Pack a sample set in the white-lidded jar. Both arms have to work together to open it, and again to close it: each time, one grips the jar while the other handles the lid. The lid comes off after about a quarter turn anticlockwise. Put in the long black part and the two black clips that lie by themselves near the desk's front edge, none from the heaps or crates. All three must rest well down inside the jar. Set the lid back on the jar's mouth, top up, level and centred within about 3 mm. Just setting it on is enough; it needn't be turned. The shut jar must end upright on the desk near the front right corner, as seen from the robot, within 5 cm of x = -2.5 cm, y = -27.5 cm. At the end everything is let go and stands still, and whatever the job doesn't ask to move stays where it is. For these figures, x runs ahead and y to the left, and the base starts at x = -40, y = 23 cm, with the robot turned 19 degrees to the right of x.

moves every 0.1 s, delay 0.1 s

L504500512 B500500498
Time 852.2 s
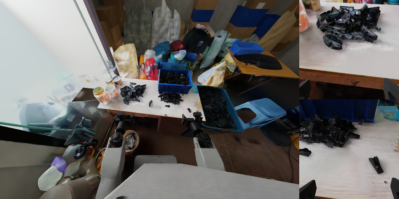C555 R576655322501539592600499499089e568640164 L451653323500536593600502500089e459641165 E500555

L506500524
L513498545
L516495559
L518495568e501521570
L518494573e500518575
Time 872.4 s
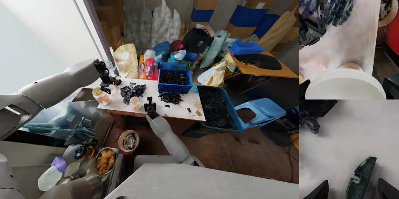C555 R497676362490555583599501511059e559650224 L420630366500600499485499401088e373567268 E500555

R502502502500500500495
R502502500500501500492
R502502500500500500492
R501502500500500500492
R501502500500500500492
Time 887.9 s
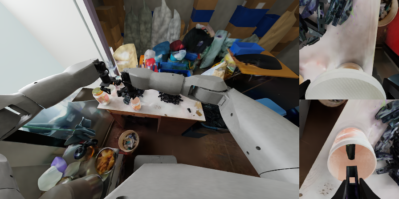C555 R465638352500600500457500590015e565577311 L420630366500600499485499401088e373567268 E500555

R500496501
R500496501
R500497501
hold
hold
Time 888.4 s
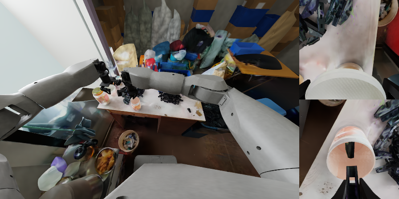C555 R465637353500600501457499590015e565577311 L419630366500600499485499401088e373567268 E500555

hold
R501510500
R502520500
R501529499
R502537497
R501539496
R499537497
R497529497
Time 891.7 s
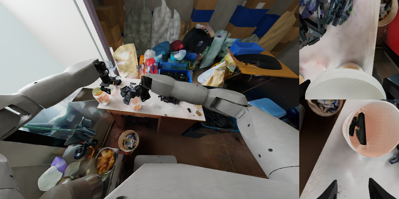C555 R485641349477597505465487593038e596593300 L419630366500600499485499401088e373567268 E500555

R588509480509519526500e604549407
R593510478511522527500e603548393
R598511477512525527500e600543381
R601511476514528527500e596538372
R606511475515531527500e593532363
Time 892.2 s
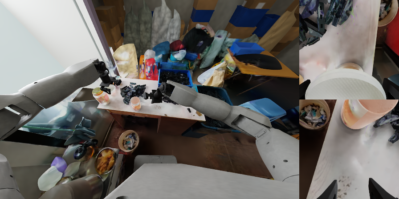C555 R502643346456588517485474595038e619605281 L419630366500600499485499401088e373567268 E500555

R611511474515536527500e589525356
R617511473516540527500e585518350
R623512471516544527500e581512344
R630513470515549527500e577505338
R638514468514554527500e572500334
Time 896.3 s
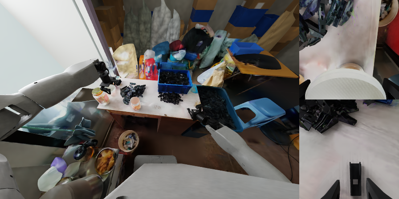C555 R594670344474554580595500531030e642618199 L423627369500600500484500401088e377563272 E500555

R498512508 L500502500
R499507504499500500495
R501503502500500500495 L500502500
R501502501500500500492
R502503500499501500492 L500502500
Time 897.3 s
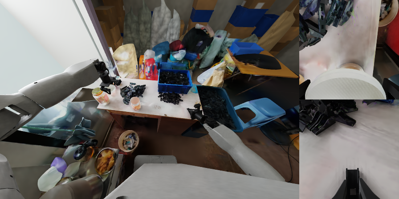C555 R593672346474554580595500531014e641620201 L423627369500600500484500401088e377563272 E500555

R500503500500500500495
R501503500500500500506 L500502500
R501502500
R500491499
R499480500
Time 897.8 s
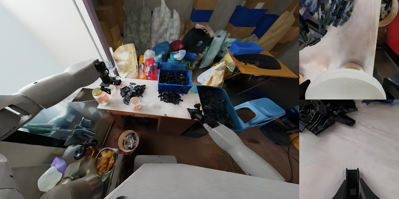C555 R594672346474554580595500531014e641620202 L423627369500600500484500401088e377563272 E500555

R490467501502496497500
R483461501504491494500
R470458503506484489500
R460458504508479486500e519485525
R453459507508475487500e516486532
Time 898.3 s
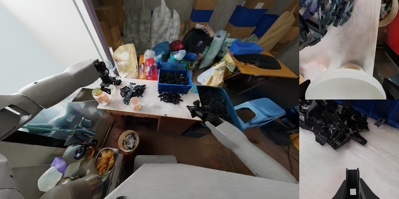C555 R585658346468555577589489545014e647615205 L423627369500600500484500401088e377563272 E500555

R457464508507477488500
R472476507504485492500
R476478507504487493500
R479485505503489494500
R472487502502486493500
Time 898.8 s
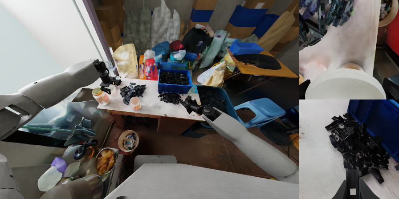C555 R568646348454556569568472568014e651610219 L423627369500600500484500401088e377563272 E500555

R477484505503488494500
R474482506502487494500
R479485505501489495500
R475485505501488494500
R478488505501489494500
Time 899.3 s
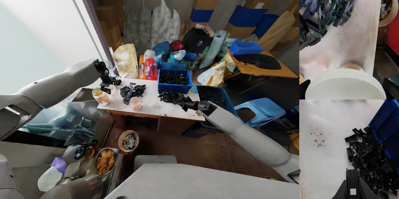C555 R556641348446561558548466581014e651608231 L423627369500600500484500401088e377563272 E500555

R467485505500485493500
R459483507499482491500
R450481508497479488500e477499560
R444478509496477486500e470496570
R437477510495475484500e462491581
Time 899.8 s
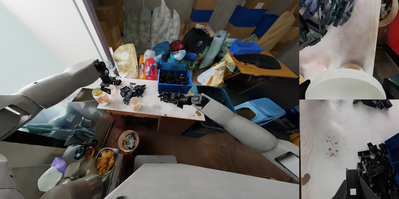C555 R541637349442571541522465591014e646607248 L423627369500600500484500401088e377563272 E500555

R430477509493474481500e453485591
R422476510492473477500e441478603
R413475510490472474500e428470612
R404474511489472469500e411459622
R395474511488471465500e394448629
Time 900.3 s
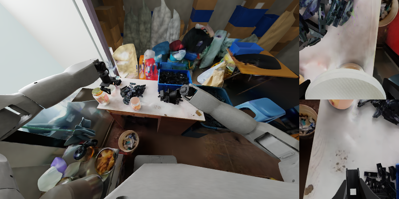C555 R525635350447582523497471596014e634605268 L423627369500600500484500401088e377563272 E500555

R388475512488472461500e379438630
R382475512489473457500e363428629
R378477512490475455500e351419623
R375479513492477453500e338411615
R376483513495480454500e335411601
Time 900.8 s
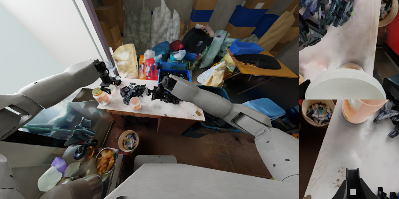C555 R506635352461592507477483596014e617599288 L423627369500600500484500401088e377563272 E500555

R378487513497482456500e332413586
R389491511499485461500e346421570
R400495510500488466500e360430555
R417494509502490471500e381440543
R433492508503492476500e402449532
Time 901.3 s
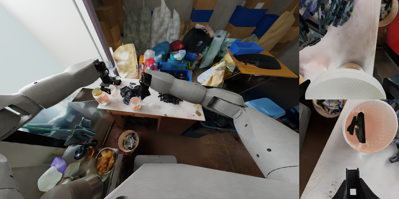C555 R483636354484599498462496593014e589586306 L423627369500600500484500401088e377563272 E500555

R448491506503494482500e424459523
R463490505503496487500e445470515
R476491503503498493500e466481508
R489494502
hold
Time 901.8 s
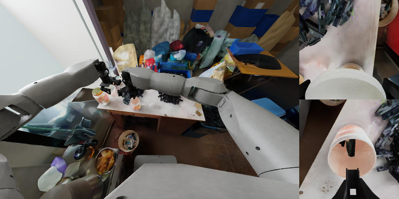C555 R469632355500600500457500590014e569575313 L423627369500600500484500401088e377563272 E500555

R505504502
R503504501
R501504500
R501503499
R501503499
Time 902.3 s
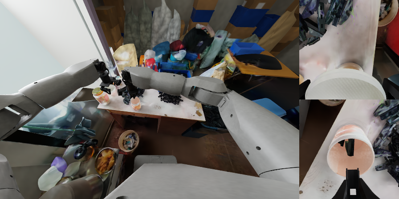C555 R470632356500600501458499591014e569575313 L423627369500600500484500401088e377563272 E500555

R501502500
R500502500
hold
R499502499
R499512498
R498523498
R498533496
R499537496
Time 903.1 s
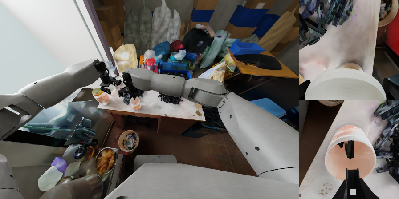C555 R470637356500600501458499591014e569578312 L423627369500600500484500401088e377563272 E500555

R498537496
R498536498
R499530499
R499524498
R498518499
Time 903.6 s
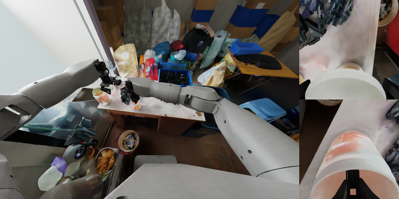C555 R470653356500600500458500591014e567586309 L423627369500600500484500401088e377563272 E500555

R497515500
R498509499
R498504499
R498501500500499500514
R498500500500499500507
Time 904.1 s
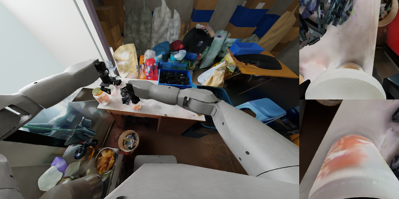C555 R470658355500600500458500591016e566589308 L423627369500600500484500401088e377563272 E500555

R498500500
hold
hold
hold
hold
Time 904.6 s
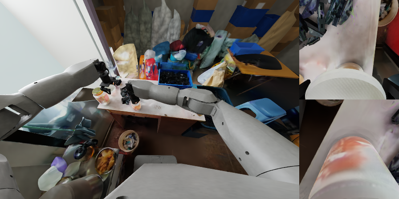C555 R470658355500600500458500591021e566588308 L423627369500600500484500401088e377563272 E500555

R500489501
R500476501
R500467501
R501462503
R508471500
R513480495
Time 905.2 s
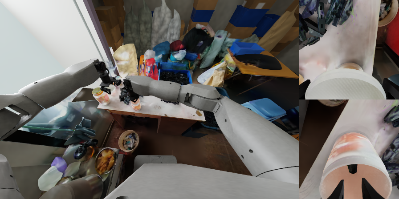C555 R469644355500600501456499590021e570584309 L423627369500600500484500401088e377563272 E500555

R518491490500505507500
R520497489501509515500
R524507487501512521540
R528516485500513523540
R525519482500514524540e554564450
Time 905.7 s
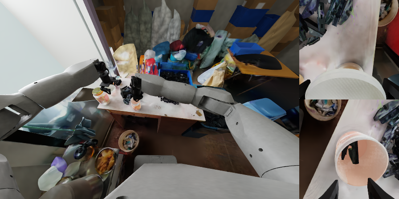C555 R471642349479598506467488594045e581593303 L420630366500600500485500401088e373567268 E500555

R522517480500515527535e550569440
R521514482501516530523e545572430
R523515482501518532509e543575418
R525518482502519535500e540578406
R528520482502521538500e537579393
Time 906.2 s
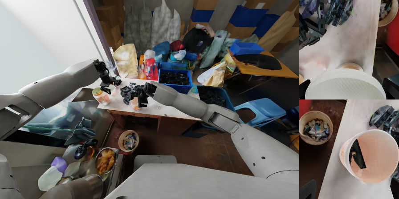C555 R475645344453588511485480597089e595613287 L420630366500600500485500401088e373567268 E500555

R529521481502524542500e533579381
R531522481503526546500e529578369
R532523482503527547500e524573366
R533523483502526544500e520564373
R535524484502528545500e515560370
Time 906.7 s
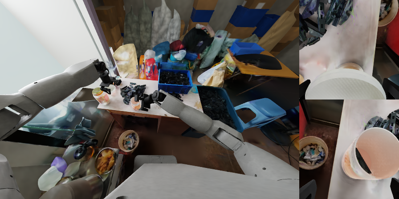C555 R477648341433571519502476597089e600628268 L420630366500600500485500401088e373567268 E500555

R535522486502526541500e512551380
R535525486502527543500e506547378
R534524487501525538500e504539392
R534527487501527541500e497536390
R531532488501528544500e485534390
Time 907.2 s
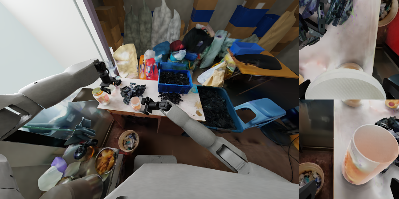C555 R480651339418548531524478595089e601639246 L420630366500600500485500401088e373567268 E500555

R527537490502529547500e473532394
R520538494501528546500e462529407
R513540497500527543500e453526421
R506538501499522533500e455520444
R497535503498515521500e460514468
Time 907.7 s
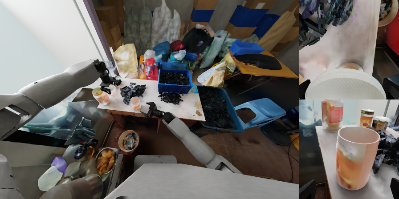C555 R485657340416509553552491585089e595646224 L420630366500600500485500401088e373567268 E500555

R492524498497505508500
R493503499
R503492507
R505497506
R502500502
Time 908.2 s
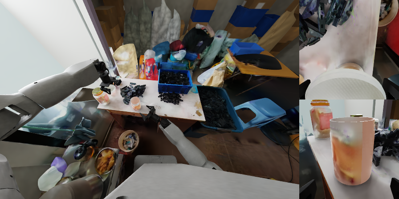C555 R483665340420500560560500580089e585649217 L420630366500600500485500401088e373567268 E500555

hold
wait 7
R490501507 L511500497
R479502515 L522497494
R469501522 L541499489
R462499522 L556501487
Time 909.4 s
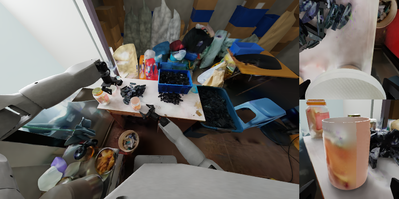C555 R480665344420500560560500580089e582649220 L424630364500600499486499401088e374567269 E500555

R464499521 L565505485
R468500521 L566509484
R475501517 L563515483
R480501512 L562520483
R489501505 L553527485
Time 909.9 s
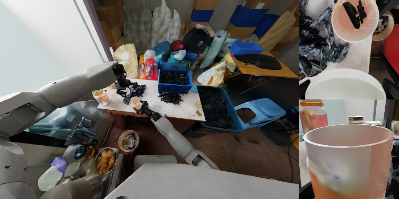C555 R466665353420500560560500580089e570649231 L453631357500600500486500401088e381570276 E500555

R495503501 L545531488
R497504499500500500479 L527529492e513512510
R497504498500500500479 L513526495e508509505
R499505499499500499487 L502519498
R499505499499500499487 L500514501
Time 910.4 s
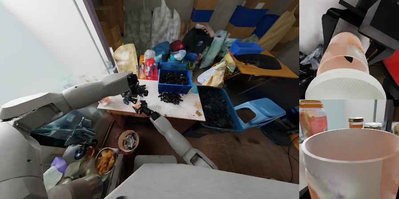C555 R464664354420499560560500580082e568649232 L469644351500600498483498401088e388576282 E500555

R499504499500500499487 L500508501
R499504499 L500505500
R499504499 L501503500
R499504499 L501503500
R500503500 L501503500
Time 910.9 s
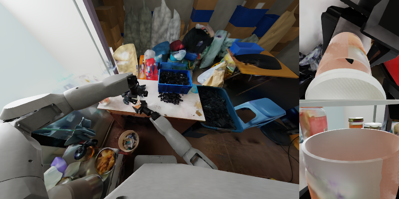C555 R464664355420499560560500580082e568649232 L469646352500600499484499401088e388577282 E500555

R499503499 L500502500
R499503499
R500503499
R500503500 L500502501
R500502500
R500503500
R500503499
R500502500
R500502500
hold
R500502500
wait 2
R500502500 L500507502
R500502500 L499513504
R500502500 L500516503
R500502500 L500514500
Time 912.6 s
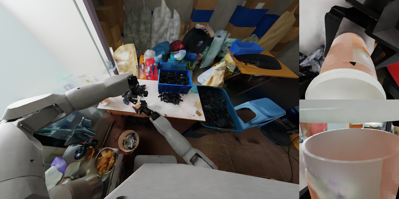C555 R464664355420499560560500580082e568649232 L469648353500600499485499401088e389578282 E500555

R500502500 L500509499
R500502500 L500504499
L500503499
R500502500 L500502500
R500502500 L499502500
R500502500 L500502500
hold
R500502500
hold
hold
R500502500
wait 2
L500505499
R500502500 L500508499
L500510499
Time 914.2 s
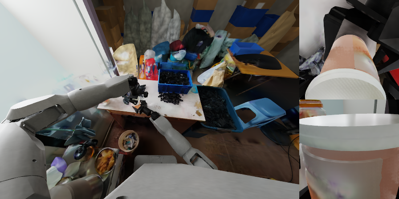C555 R464664355420499560560500580082e568649233 L469651353500600500485500401088e389579282 E500555

L500512498
L500511498
L499512499
L499512499
L499512498
